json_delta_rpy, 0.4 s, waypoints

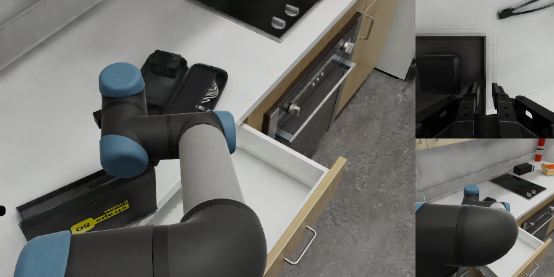R 527 171 47, 1 0 -100, 49 -87 1, 20. Camera -118 38 952, 64 -1 -77, -2 -100 0

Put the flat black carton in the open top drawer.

{"arm": {"position": {"x": -1.5, "y": 0.1, "z": -24.1}, "rotation": {"roll": 0.0, "pitch": 0.5, "yaw": 0.0}}}
